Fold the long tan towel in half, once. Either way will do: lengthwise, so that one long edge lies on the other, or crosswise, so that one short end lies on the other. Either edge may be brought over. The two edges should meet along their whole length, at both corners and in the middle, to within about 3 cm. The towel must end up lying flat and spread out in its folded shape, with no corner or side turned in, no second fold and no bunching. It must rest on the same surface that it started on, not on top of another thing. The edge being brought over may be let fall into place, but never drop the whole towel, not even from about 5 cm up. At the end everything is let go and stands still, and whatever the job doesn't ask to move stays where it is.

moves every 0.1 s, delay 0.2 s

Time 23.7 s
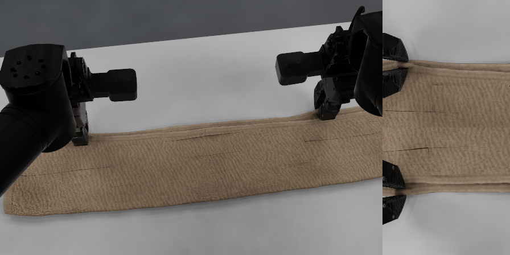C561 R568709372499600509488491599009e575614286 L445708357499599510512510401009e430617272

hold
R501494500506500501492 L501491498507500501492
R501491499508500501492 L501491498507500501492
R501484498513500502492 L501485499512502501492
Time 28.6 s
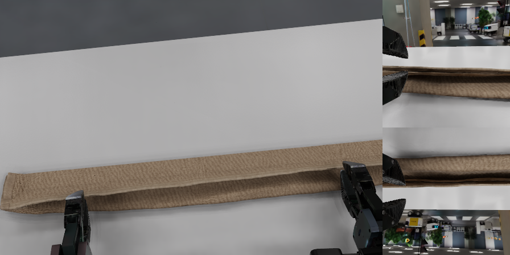C561 R573698337489534593496406534023e619621225 L450698322489534594504594467023e408646208

R503494479498500500500 L500495479498500500500
R503491475496500500507 L497493473496500499507
R502490478496500500507 L496490476496500499507
R501489482497500500505 L494490481497500499505
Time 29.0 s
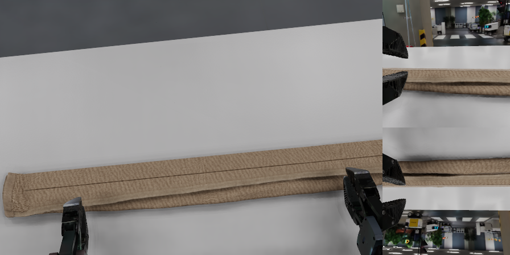C561 R574696332489536593495407536024e621617224 L449696317489535593504594465023e406645206

R500494489 L498495489
R500488491498500500508 L492489489498500500509
R501480488498500500508 L486481486498500500509
R500484492499499500507 L490486490499500500507e489491488
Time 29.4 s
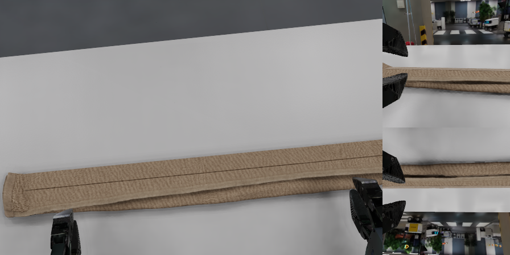C561 R574693326489540591495408540030e624611223 L447693310489539592505592462029e401642202

R499495497 L497496496e499498491
L500502498
hold
hold
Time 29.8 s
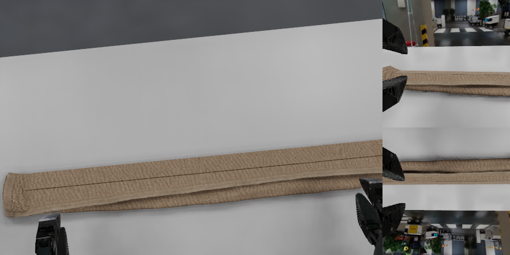C561 R575688323489541591495409541037e627605225 L444688307489540591505592461037e398639200

hold
hold
hold
hold
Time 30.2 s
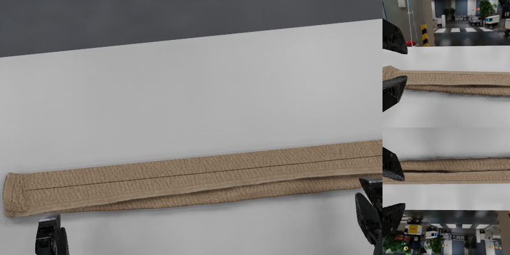C561 R574688324489541591495409541037e627605225 L444688307489540591505592460037e398639200

hold
hold
hold
hold
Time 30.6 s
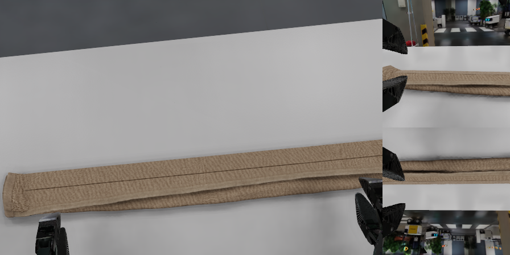C561 R574688323489541590495409541037e627605225 L444688307489540591505592460037e398640200

hold
hold
hold
hold
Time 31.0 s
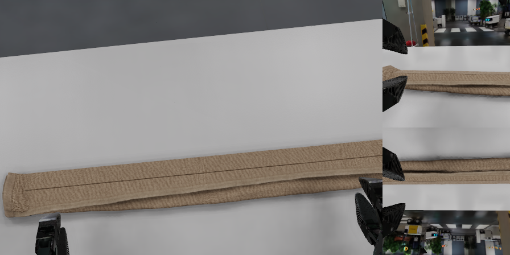C561 R574688323489541590495409541037e627605225 L444688307489540591505592460037e398640200

done
